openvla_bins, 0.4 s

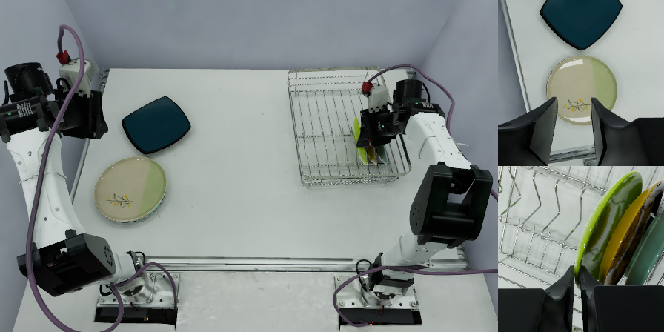R 317 -69 984, -35 1 94, 91 -25 34, 5. L -353 -95 804, 14 -25 96, 98 17 -10, 36. Camera 962, 0 -49 -87

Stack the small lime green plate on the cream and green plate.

110 103 81 126 132 126 0 128 128 128 128 128 128 104
